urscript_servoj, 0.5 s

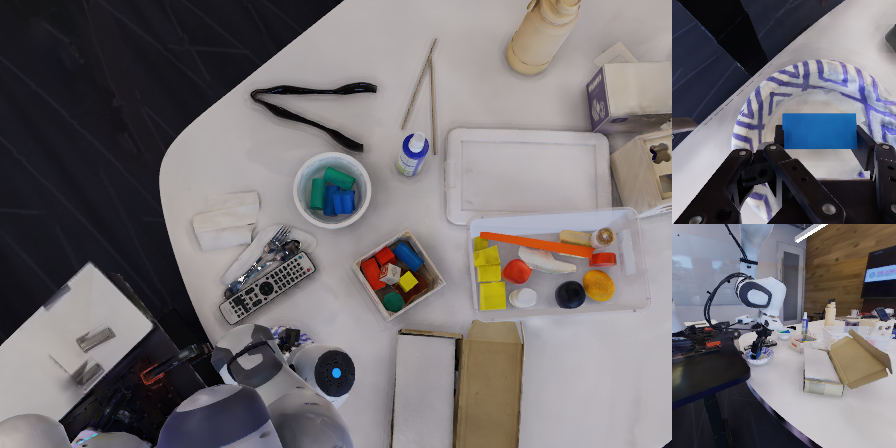R joints -31 45 13 -146 -12 171 36, 309 -23 34, -25 24 -94, 70 71 -1, 60. Camera 404 -88 1428, 12 14 -98, 76 -64 0
servoj([-0.5359, 0.7817, 0.2200, -2.5412, -0.2084, 2.9857, 0.6269])
rq_move(80)

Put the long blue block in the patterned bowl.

servoj([-0.5370, 0.7794, 0.2199, -2.5491, -0.2079, 2.9949, 0.6227])
rq_move(181)
